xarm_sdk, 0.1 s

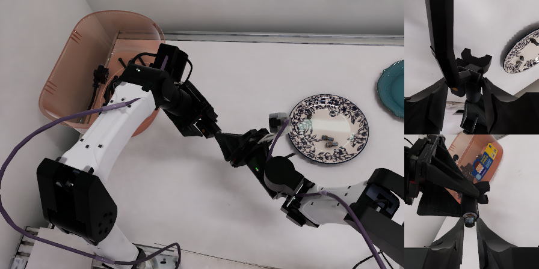R 315 91 172, 81 59 2, 41 -54 -73, 14. L 350 140 168, 21 -23 -95, 60 -74 31, 43. Camera 2 3 876, 40 18 -90, 7 -98 -16
right.set_servo_cartesian([315.2, 91.0, 171.9, -88.7, -42.7, -54.5])
right.set_gripper_position(139)
left.set_servo_cartesian([350.2, 139.9, 168.0, 162.0, -1.0, 39.6])
left.set_gripper_position(419)

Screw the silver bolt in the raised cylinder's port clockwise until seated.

right.set_servo_cartesian([310.0, 92.0, 168.0, -89.4, -8.9, -52.4])
right.set_gripper_position(0)
left.set_servo_cartesian([347.8, 135.6, 168.0, 161.4, 0.2, 38.6])
left.set_gripper_position(0)
